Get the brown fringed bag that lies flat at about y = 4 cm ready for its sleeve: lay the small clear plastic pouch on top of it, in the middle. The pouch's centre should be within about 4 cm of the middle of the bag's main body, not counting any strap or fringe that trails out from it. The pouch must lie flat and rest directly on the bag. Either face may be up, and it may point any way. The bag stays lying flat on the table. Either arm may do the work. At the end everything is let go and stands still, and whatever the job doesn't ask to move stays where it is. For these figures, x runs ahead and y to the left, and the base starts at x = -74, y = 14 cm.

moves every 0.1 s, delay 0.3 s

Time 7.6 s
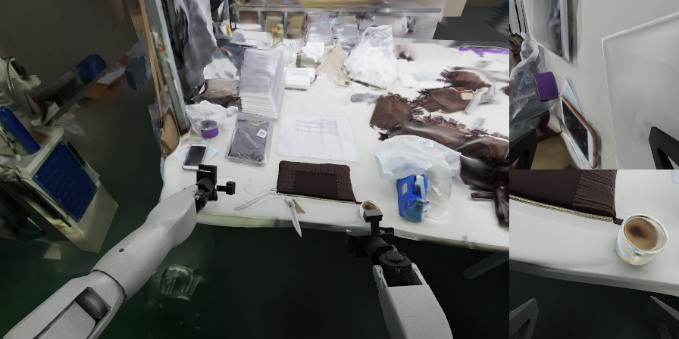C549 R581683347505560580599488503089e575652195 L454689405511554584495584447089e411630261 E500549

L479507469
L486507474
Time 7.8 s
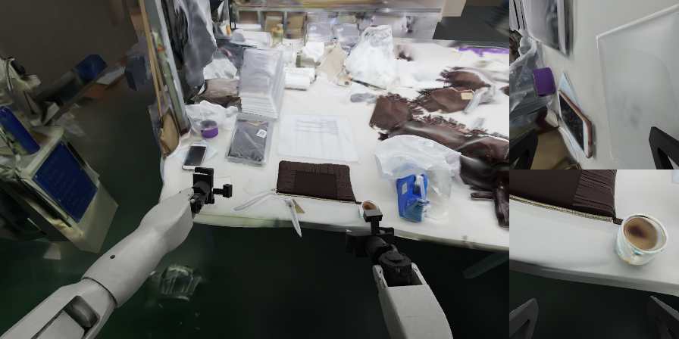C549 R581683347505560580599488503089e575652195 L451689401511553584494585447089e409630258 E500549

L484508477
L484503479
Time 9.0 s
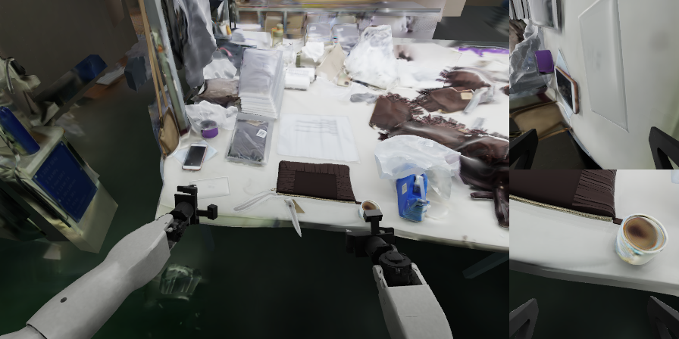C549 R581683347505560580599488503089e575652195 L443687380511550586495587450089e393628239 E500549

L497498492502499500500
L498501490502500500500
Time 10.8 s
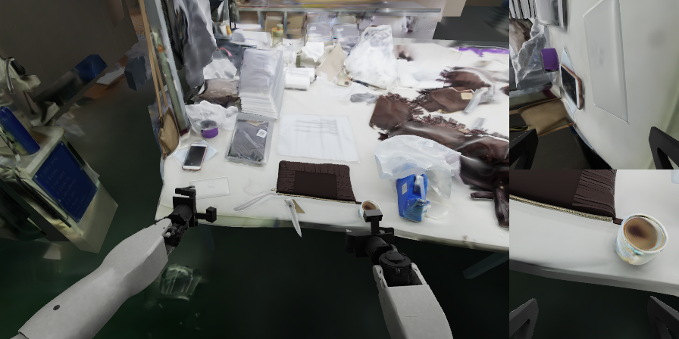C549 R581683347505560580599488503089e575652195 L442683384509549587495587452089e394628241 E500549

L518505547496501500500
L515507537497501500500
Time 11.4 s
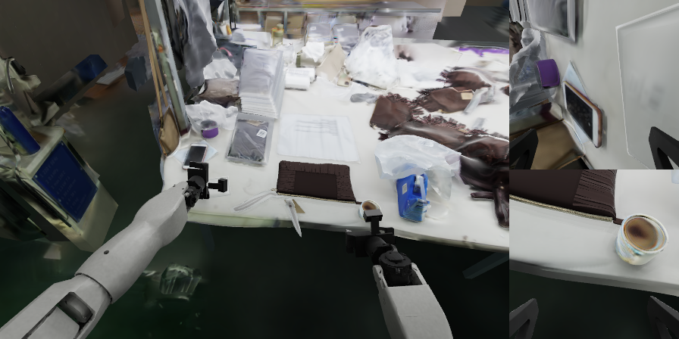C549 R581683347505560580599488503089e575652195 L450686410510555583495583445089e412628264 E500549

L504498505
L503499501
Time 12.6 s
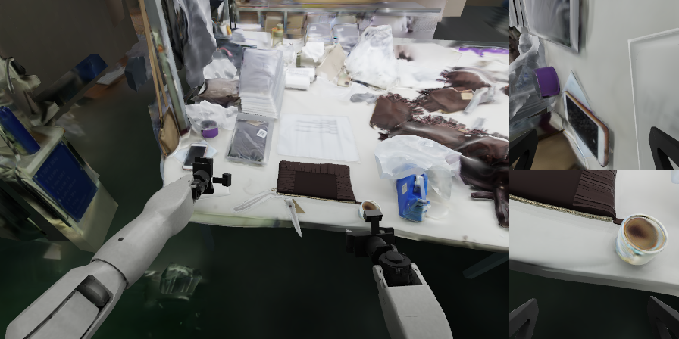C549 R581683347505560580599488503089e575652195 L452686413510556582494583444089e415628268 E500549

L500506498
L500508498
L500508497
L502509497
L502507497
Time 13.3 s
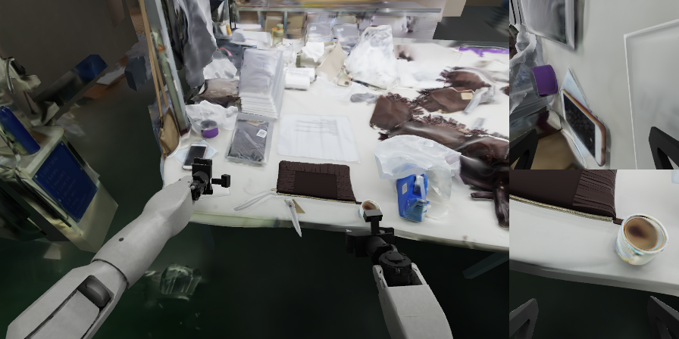C549 R581683347505560580599488503089e575652195 L451688413510556582494583445089e416628268 E500549

L501510496
L501510496
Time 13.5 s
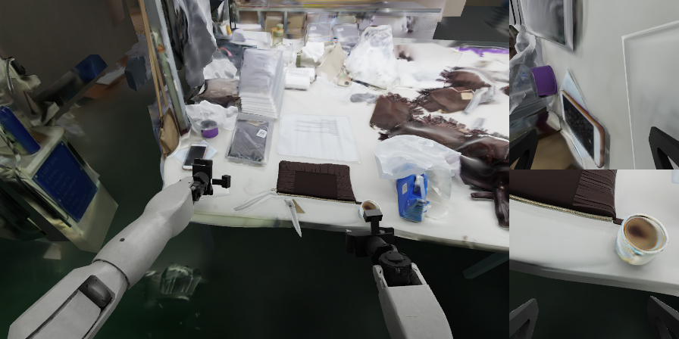C549 R581683347505560580599488503089e575652195 L451689413510556582494583445089e416628268 E500549

L501512495
L501513494
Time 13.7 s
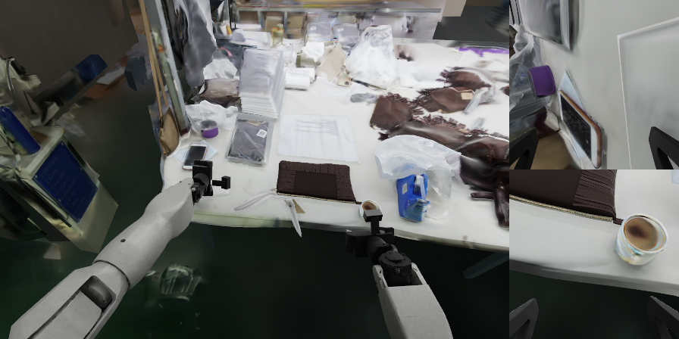C549 R581683347505560580599488503089e575652195 L451689413510555583494584445089e416628268 E500549

L500500500500500500500
hold
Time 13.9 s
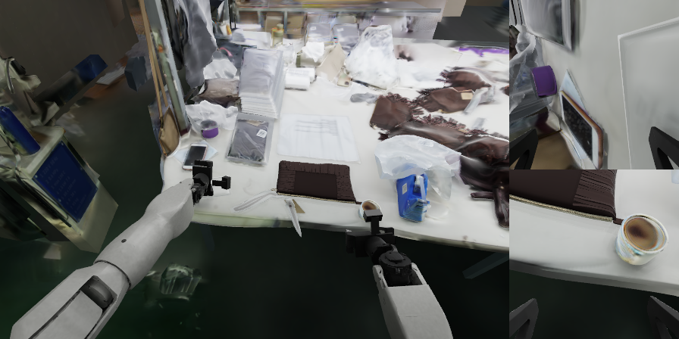C549 R581683347505560580599488503089e575652195 L451689413510554584494584447089e417629268 E500549

L499502499
L500503499
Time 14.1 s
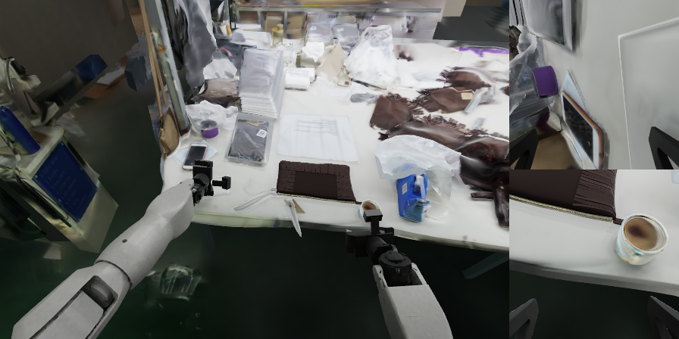C549 R581683347505560580599488503089e575652195 L451689414510553584494584447089e417629268 E500549

L498506493
L495510487
L489510474
L484510463
L483511468
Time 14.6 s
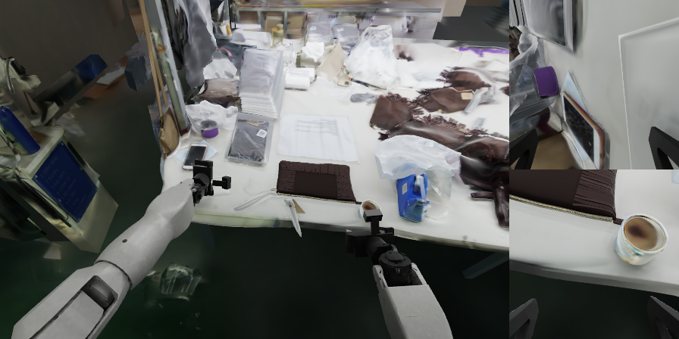C549 R581683347505560580599488503089e575652195 L452689413511553584494585447089e416629266 E500549

L482511468
L481509465
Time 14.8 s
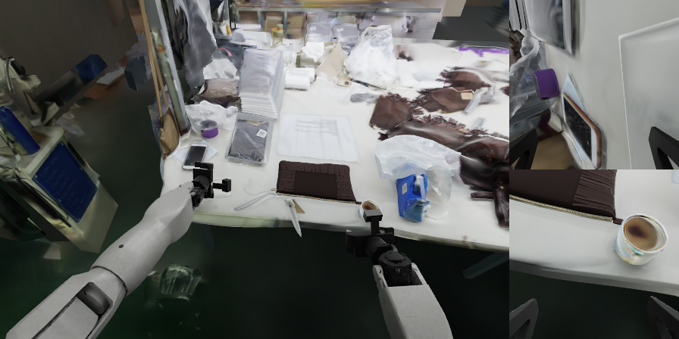C549 R581683347505560580599488503089e575652195 L451689407513552584494585448089e412630262 E500549

L488510468
L486510471
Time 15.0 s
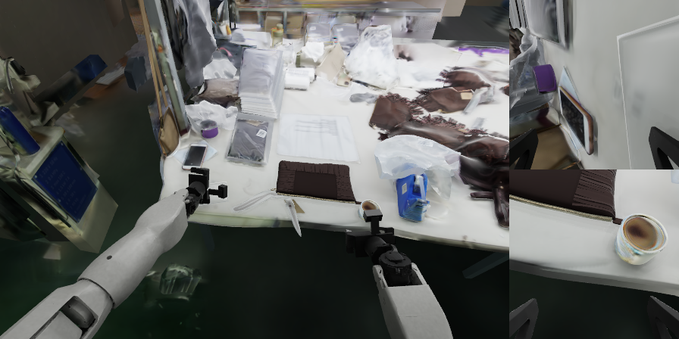C549 R581683347505560580599488503089e575652195 L447689403511552585494585448089e408630257 E500549

L484509471
L490499475
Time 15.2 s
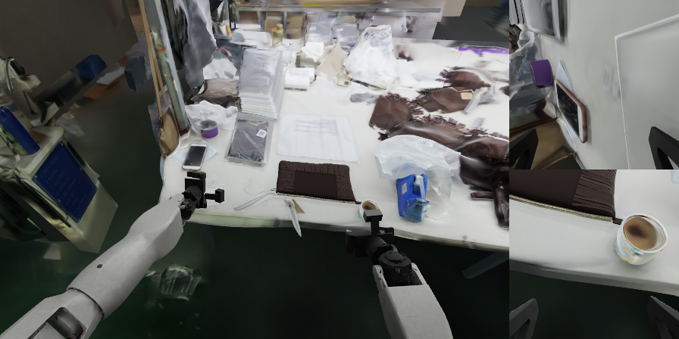C549 R581683347505560580599488503089e575652195 L446689397512552585494585448089e404630253 E500549

L493489483
L494487479504499499500
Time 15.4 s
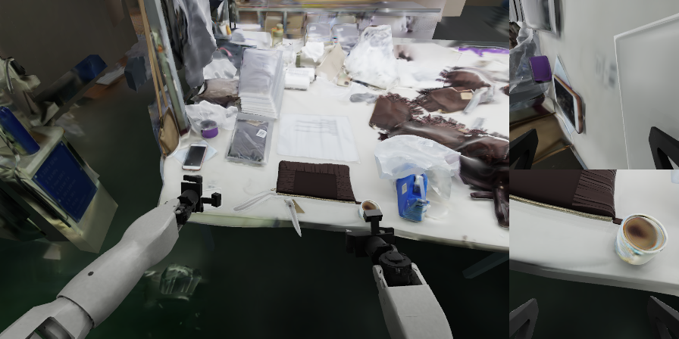C549 R581683347505560580599488503089e575652195 L443689392512553584494585448089e400629249 E500549

L494487470512499499500
L495501469508500499500
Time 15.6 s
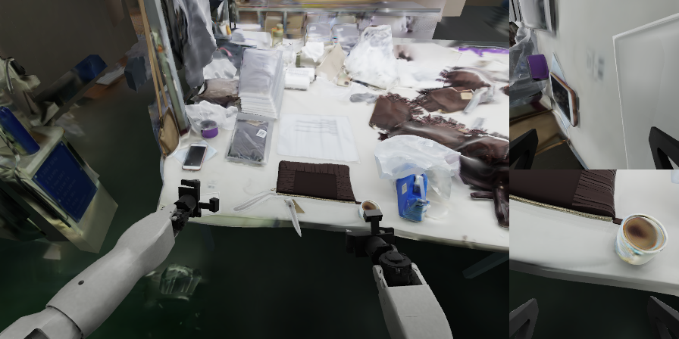C549 R581683347505560580599488503089e575652195 L442689389511555583493584446089e398629246 E500549

L496514464505500500500
L495506469508499499500
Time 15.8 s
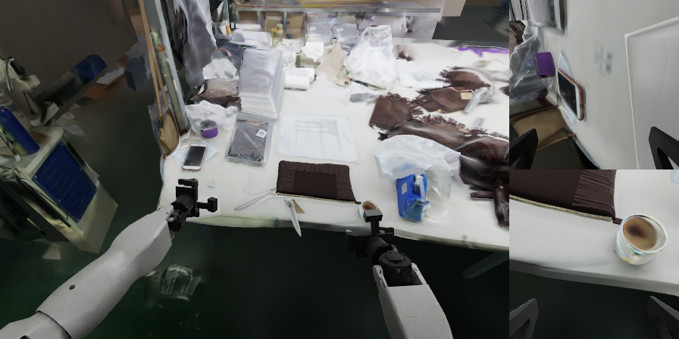C549 R581683347505560580599488503089e575652195 L442681387512544589496590456089e395628242 E500549

L498499472509500499500
L497504480504500500500
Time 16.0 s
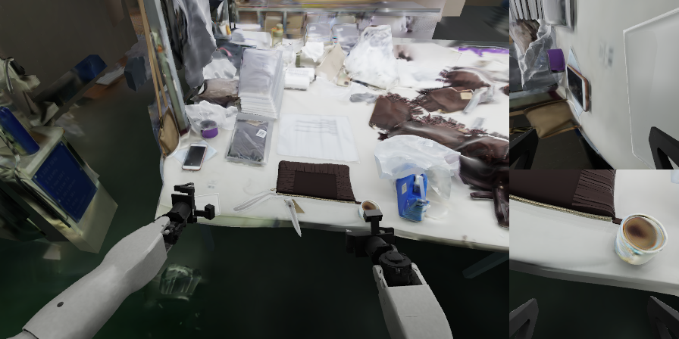C549 R581683347505560580599488503089e575652195 L440685379512541591496591459089e392629235 E500549

L495504484503499500500
L495501486504499499500
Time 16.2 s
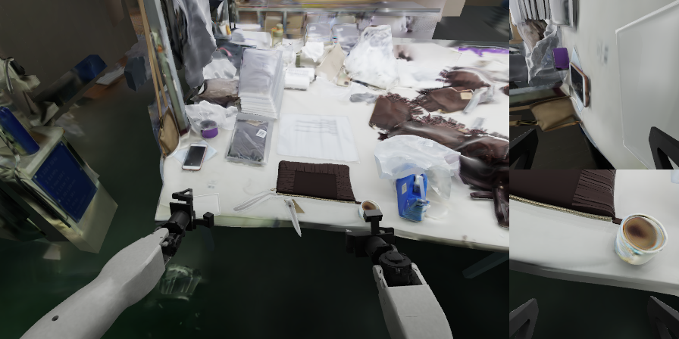C549 R581683347505560580599488503089e575652195 L441684375513536593497593464089e391629231 E500549

L496499487505499499500
L498503487503500500500
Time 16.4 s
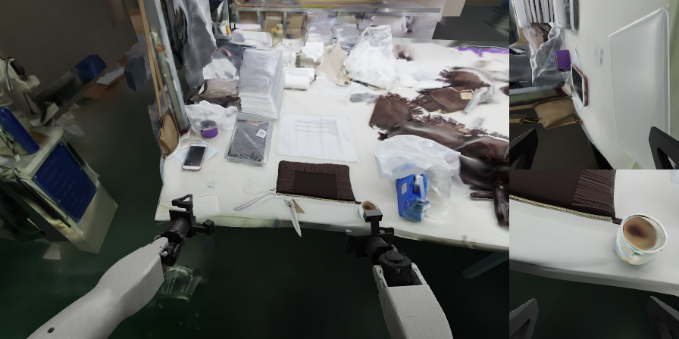C549 R581683347505560580599488503089e575652195 L441686371513535593497594466089e391629228 E500549

L498504488502500500500
L498501490503499500500
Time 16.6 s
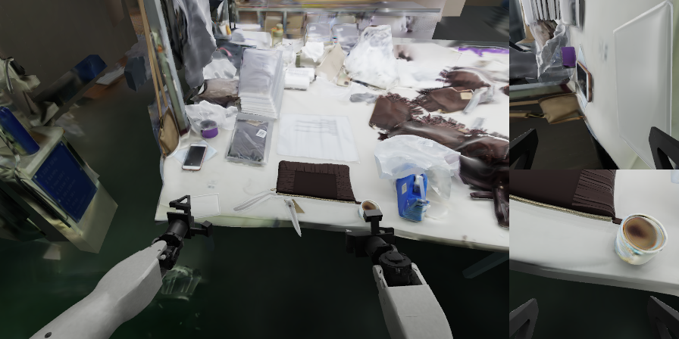C549 R581683347505560580599488503089e575652195 L439684370512530595498595470089e390629226 E500549

L498500490
L498501491502499500500
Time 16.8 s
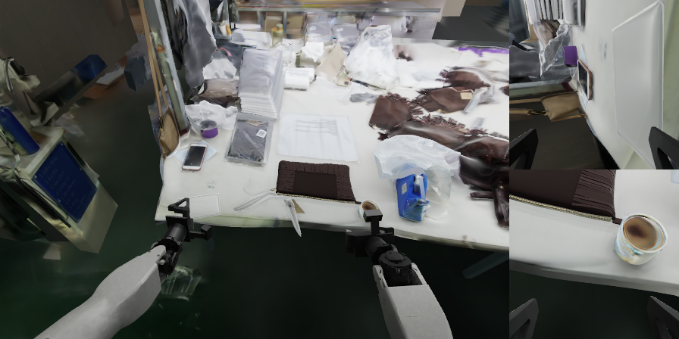C549 R581683347505560580599488503089e575652195 L440685368512529595498596472089e390629225 E500549

L498501492502500500500
L497501495
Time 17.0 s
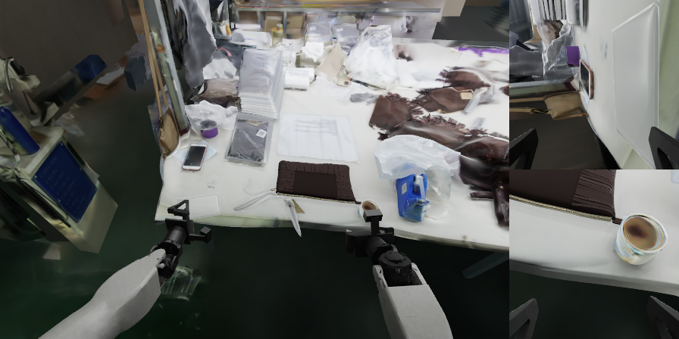C549 R581683347505560580599488503089e575652195 L439685366512527596498596473089e390629223 E500549

L497500498
L498499499
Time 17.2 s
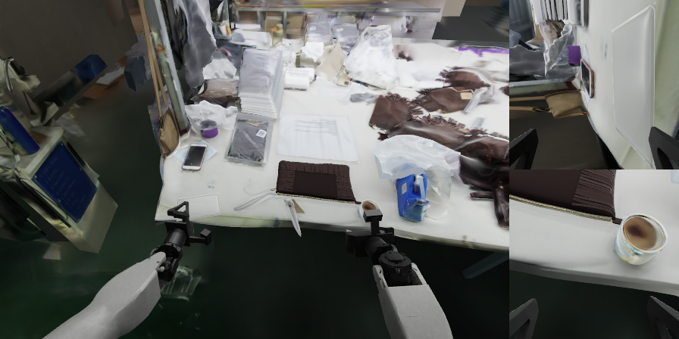C549 R581683347505560580599488503089e575652195 L439685365512525596498597475089e390629222 E500549

hold
hold
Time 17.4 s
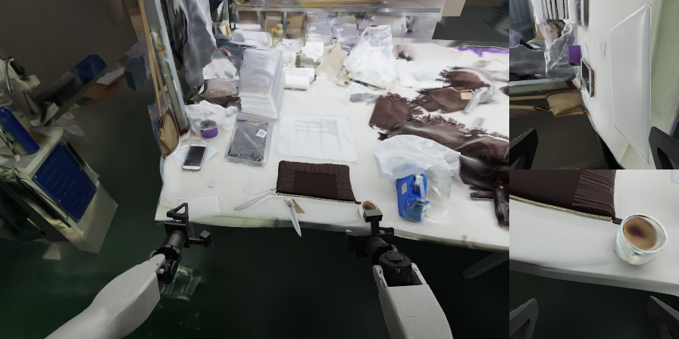C549 R581683347505560580599488503089e575652195 L439685365512525596498597475089e390629222 E500549

hold
hold
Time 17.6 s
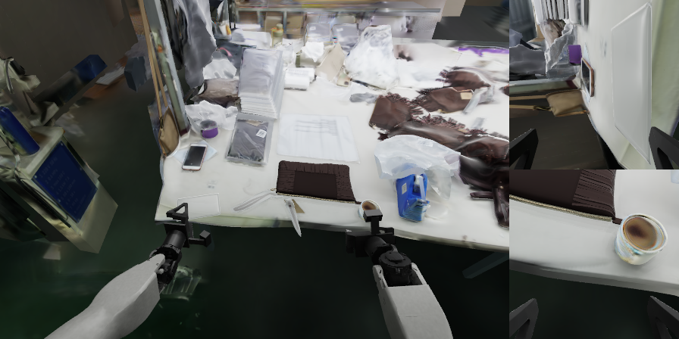C549 R581683347505560580599488503089e575652195 L439685365512525596498597475089e389629222 E500549

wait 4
L495506499503500499471
L491513497506500499471
L485526493507499499483
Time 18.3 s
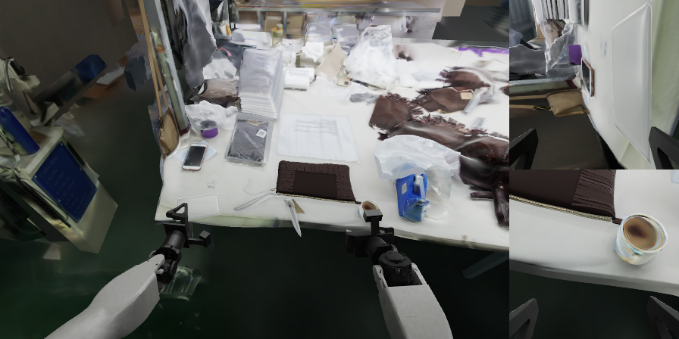C549 R581683347505560580599488503089e575652195 L439685364512525596498597475089e389629221 E500549

L484534490508500499500
L485536493510500498500
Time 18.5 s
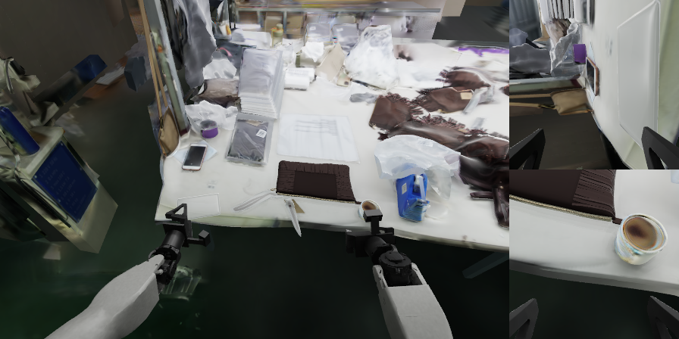C549 R581683347505560580599488503089e575652195 L436684365511519598498598482059e390630221 E500549

L485533497509500498500
L492522500505499499500
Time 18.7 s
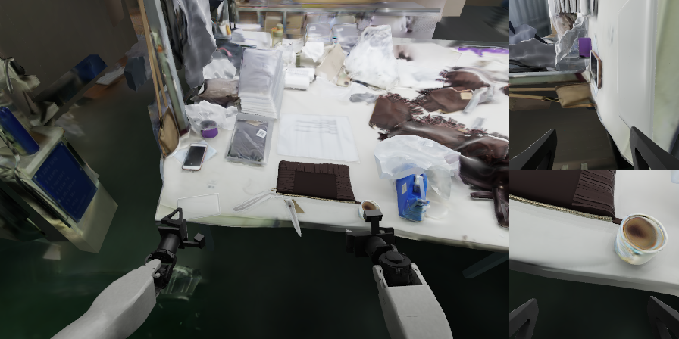C549 R581683347505560580599488503089e575652195 L432689364511512599499599488059e393632220 E500549

L499509511503500499485
L506499520503501499485
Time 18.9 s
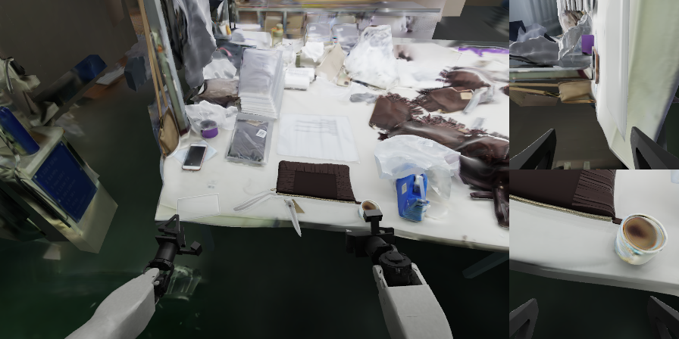C549 R581683347505560580599488503089e575652195 L428698362511506599500600494059e397635220 E500549

L503497523503500499492
L503498517
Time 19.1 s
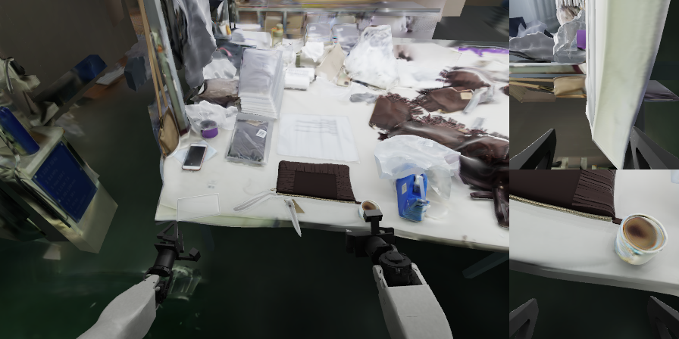C549 R581683347505560580599488503089e575652195 L428700363511504599500600496048e400637222 E500549

L504500512501500499492
L503500510501500500491
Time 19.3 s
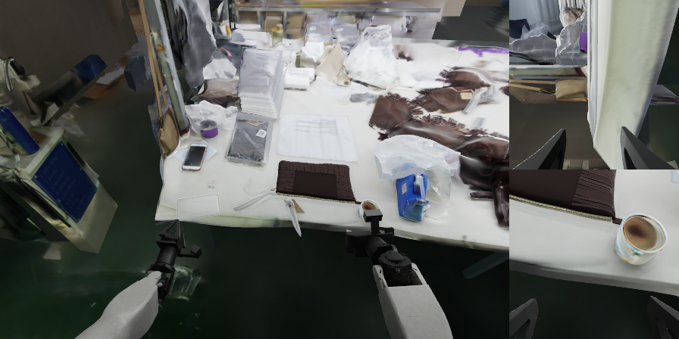C549 R581683347505560580599488503089e575652195 L428700366511502599500600498044e402638224 E500549

L503500510501500500495
L504498510
